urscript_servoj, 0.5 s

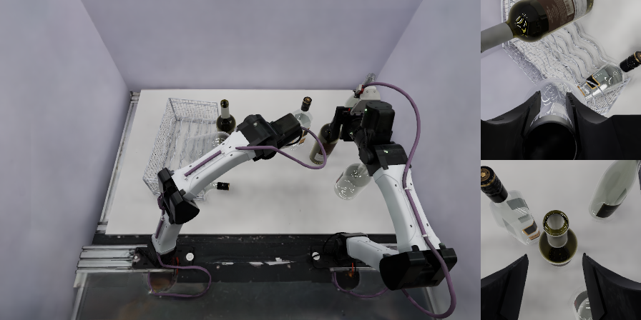R joints 4 65 67 -29 3 1, 354 -285 287, 89 2 -45, 2 -100 0, 61. L joints -59 116 130 -89 -40 18, 298 46 272, 65 17 -74, -70 -25 -67, 31. Camera -158 46 961, 49 -1 -87, -1 -100 0
servoj([0.0713, 1.1332, 1.1741, -0.4989, 0.0466, 0.0211]) # right
rq_move(68) # right
servoj([-1.0251, 2.0180, 2.2615, -1.5551, -0.6911, 0.3167]) # left
rq_move(161) # left

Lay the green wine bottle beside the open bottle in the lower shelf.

rq_move(66) # right
servoj([-0.9941, 2.0064, 2.1705, -1.6086, -0.8760, 0.3573]) # left
rq_move(255) # left
